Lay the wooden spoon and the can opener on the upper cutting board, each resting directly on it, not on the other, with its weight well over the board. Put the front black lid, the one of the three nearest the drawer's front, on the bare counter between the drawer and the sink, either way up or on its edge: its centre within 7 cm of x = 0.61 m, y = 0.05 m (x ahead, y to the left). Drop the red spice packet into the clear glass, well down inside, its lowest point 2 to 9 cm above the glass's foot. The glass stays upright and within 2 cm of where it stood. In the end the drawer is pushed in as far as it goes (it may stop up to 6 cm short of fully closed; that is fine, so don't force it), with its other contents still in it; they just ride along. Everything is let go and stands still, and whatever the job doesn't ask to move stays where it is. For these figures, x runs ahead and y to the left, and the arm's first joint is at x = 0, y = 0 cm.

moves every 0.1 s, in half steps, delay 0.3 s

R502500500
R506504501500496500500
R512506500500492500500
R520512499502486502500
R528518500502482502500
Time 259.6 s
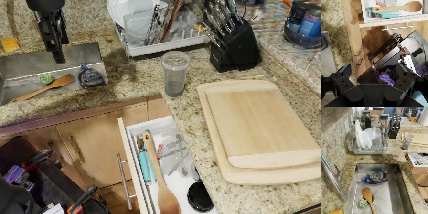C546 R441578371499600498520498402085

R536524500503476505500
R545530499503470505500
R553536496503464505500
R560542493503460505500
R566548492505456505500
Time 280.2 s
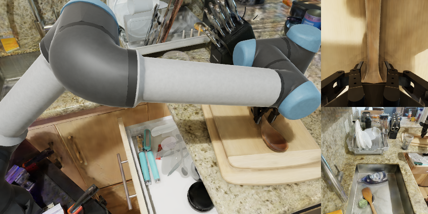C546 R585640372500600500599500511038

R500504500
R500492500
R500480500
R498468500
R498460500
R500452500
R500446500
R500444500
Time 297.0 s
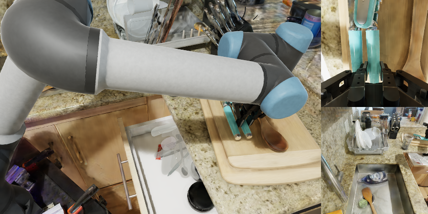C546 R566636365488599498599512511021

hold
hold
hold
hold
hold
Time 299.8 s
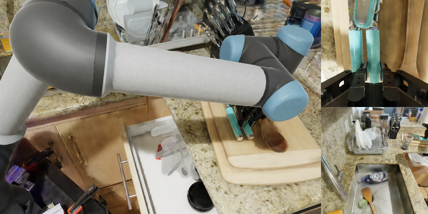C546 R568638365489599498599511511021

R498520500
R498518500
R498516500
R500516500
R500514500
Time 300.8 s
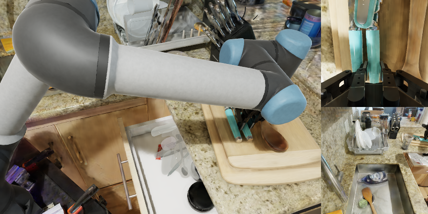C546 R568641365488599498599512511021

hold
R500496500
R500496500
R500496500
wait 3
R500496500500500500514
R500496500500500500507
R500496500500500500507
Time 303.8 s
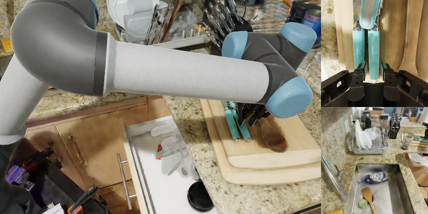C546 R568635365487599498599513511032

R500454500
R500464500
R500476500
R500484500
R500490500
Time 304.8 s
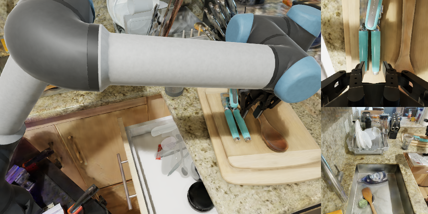C546 R568627365487599498599513511035

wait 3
R499502496502498498500
R496502485
R491504466505496493500
R485506443508496489500
R474508421510494485500
R461510401511494482500
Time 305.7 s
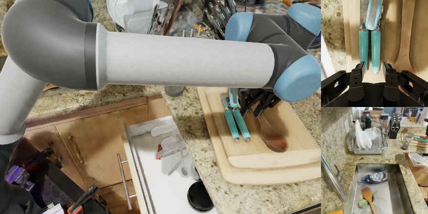C546 R567626365488599499599512512035

R446512384514492478500
R427516373512490474500
R410520366513490472500
R392524365511488469500
R375528371509488467500
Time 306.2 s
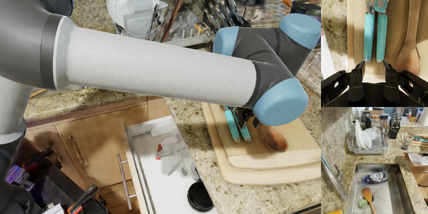C546 R562627352498600504599502516035

R361532379507488467500
R353536391503488466500
R349538405501488466500
R351540419499488467500
R359538435499488471500
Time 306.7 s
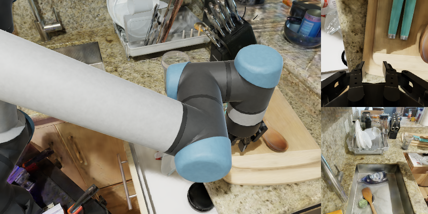C546 R545630332514599510596484521035

R372536449498490475500
R395530463497492479500
R421524475498494486500
R448518484499498492500
R469512491
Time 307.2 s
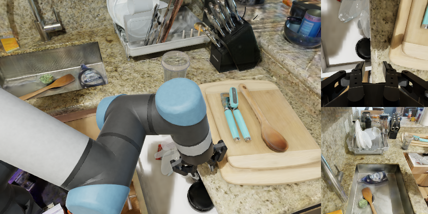C546 R525635322529595510591470527035

R483510493
R490506496
R494506497
R496506497
R496504497
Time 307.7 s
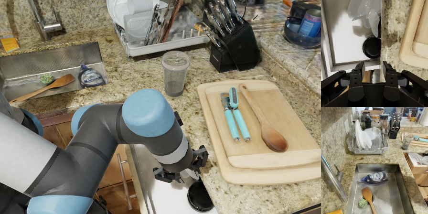C546 R519636320532594510590466528035

R498504498
hold
hold
hold
hold
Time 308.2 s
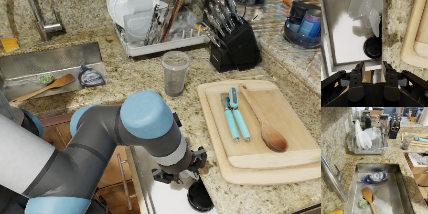C546 R518637320532594510590466528035

R504516501
R516554503
R526606504
R529658509
R524690514
R514694516
R503664517
R498616514
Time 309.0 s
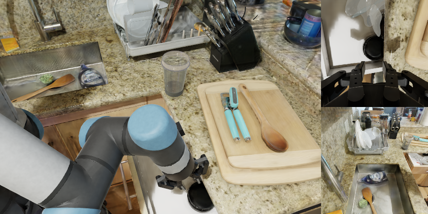C546 R522650320532594510590466528035

R494570511
R495538507
R497520506
R497510506
R499506504
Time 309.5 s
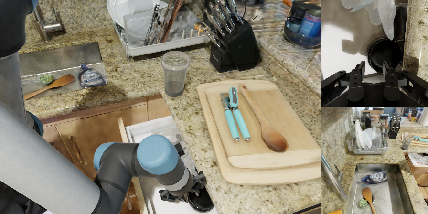C546 R522669321532594510590466528035

R499504504
hold
hold
hold
hold
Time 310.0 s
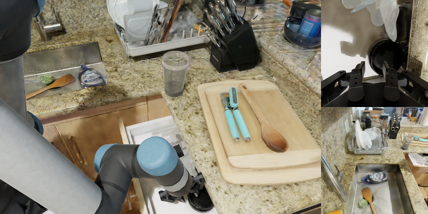C546 R522671322532594510590466528035

R502504498
R502512498500500498500
R502516498
R504518499
R502520498501500496500
R502520498
R502518498
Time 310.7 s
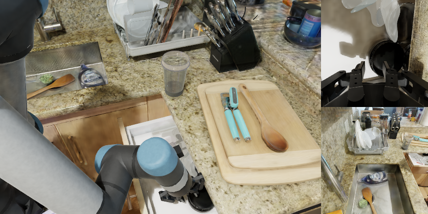C546 R522672322532594510590466528035

R500516498
R500516498
R500514498
R500514498
R500512498500500498500
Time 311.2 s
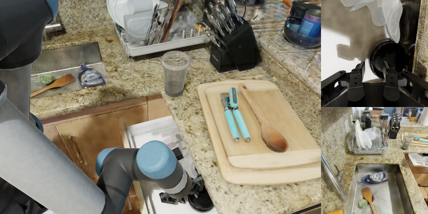C546 R523675322534594510589465528035

R500510498
R500508498
R500508498
R500508498
R500508498
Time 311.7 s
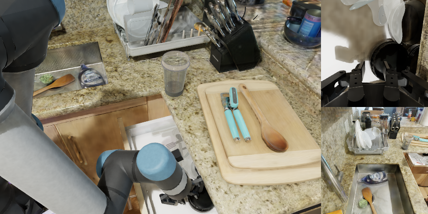C546 R523677322534593510589464528035

R500510498
R500510498
R501508496502500498500
R501508496
R503508496
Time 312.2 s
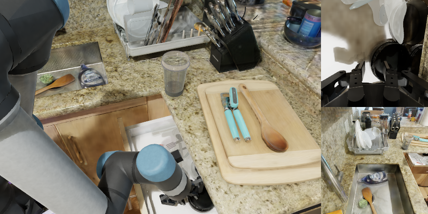C546 R523678322534593510589464528035

R501508496
R500506498500500498466
R500504498500500498466
R500502498500500500466
hold
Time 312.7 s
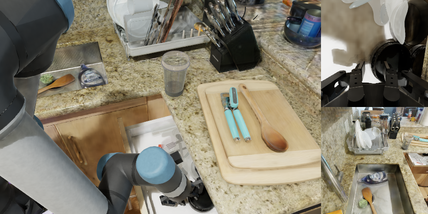C546 R523679322535593511589463528035

R498502498500500500475
R498500498500500500488
R501500496500500500493
R500500498500500500493
R500500498500500500493
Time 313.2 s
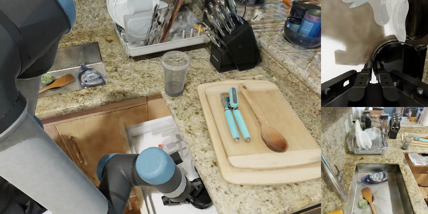C546 R523679322535593511588463528008

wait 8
R490498496499500504493
R481496495497500508493
R471494491496500514493
R463490488494500515493
R461488488493500517493
R461486488493500517493
R471488491496500514493
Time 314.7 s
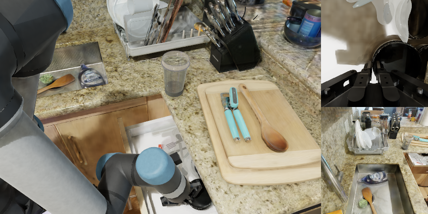C546 R521679321532594510590467529008

R473488492496500512493
R475488492496500512493
R477488492496500510493
R477488492496500510493
R477488492496500510493
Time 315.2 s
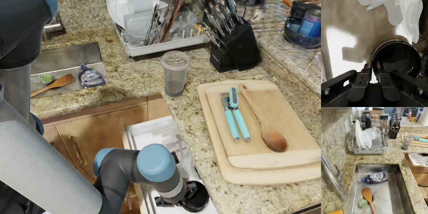C546 R516678320524597508592475529008

R479490493496500510493
R481490491497500508493
R483490491497500508493
R485490492497500506493
R487490494497500506493
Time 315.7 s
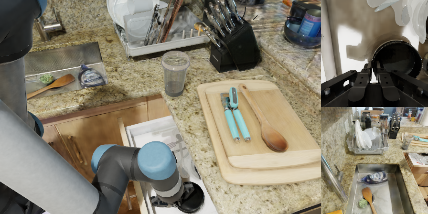C546 R512677319518598506594481530008

R489490494
R489492494497500504493
R491492494
R493492495497500504493
R493492495
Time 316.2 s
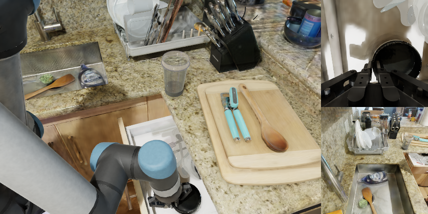C546 R510677318515599505594484530008

R492492497
R494492497498500502493
R494492497
R495492495498500502493
R494492497
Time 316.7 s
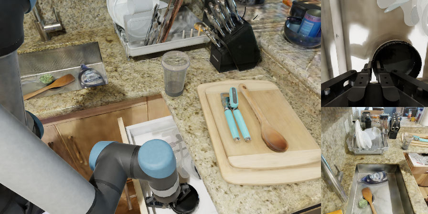C546 R508676318513599505594486530008

R494492497497500504493
R494492497
R494492497
R494492497498500502493
R498492498
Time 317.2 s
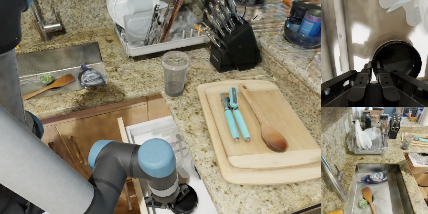C546 R507676317511599504595488530008

R500492498
R500494498
R502494500
R502494500
R502494500
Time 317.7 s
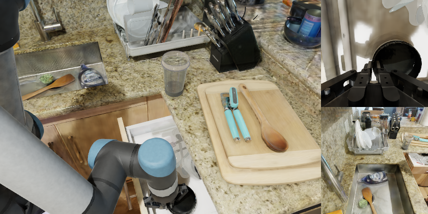C546 R506676317510599503595490530008

R502496500
hold
hold
hold
R499490506
R493460517
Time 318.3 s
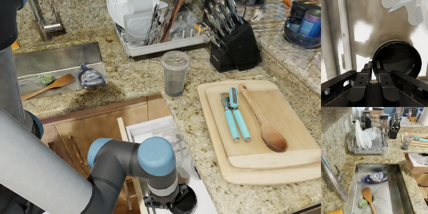C546 R506675317510599503595489530008

R482418534
R468374550
R449338565
R429320574
R415318576
R412338569
R424374555
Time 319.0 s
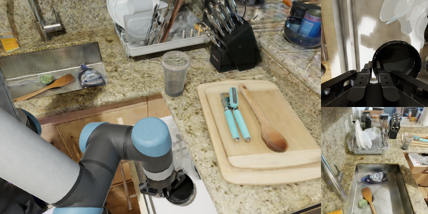C546 R502659323510599503595490530008

R446416536
R468450521
R484474510
R493486503
R498494502
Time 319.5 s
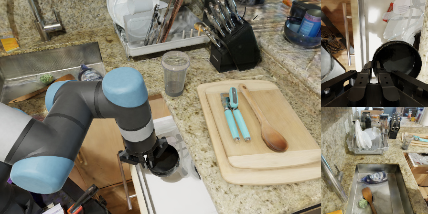C546 R491639332510599503595489530008

hold
hold
hold
hold
hold
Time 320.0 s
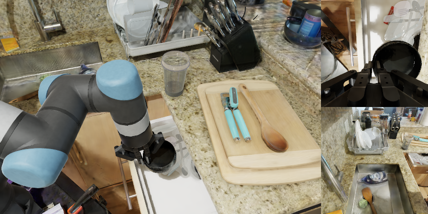C546 R490637333510599503595489530008

R503500509
R507500533502500502493
R510498575501500504493
R511498623503500507493
R504498677503500509493
R492500726500500510493
R471504769500500510493
R469506718498500510493
R444512738498498510493
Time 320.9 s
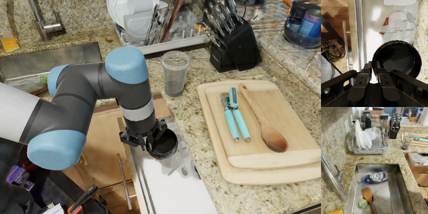C546 R491636349508600504595491530008

R417516754496498510493
R427516703497500508493
R399520723497500508493
R375524727495500505493
R395522678495500505493
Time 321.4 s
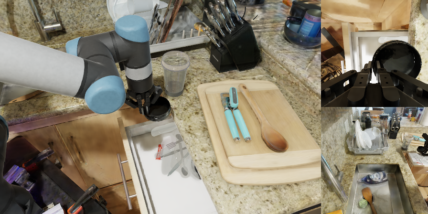C546 R485637386503600503595496530008

R376524681495500503493
R370526668495500503493
R370526653
R389522622
R422518583
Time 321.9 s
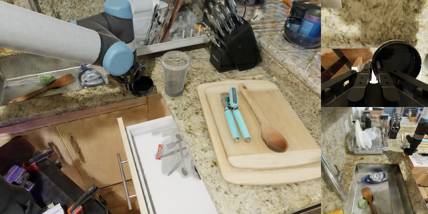C546 R468639415501600501595499530008

R452512547
R474510524
R488508510
R493506503
R498506502
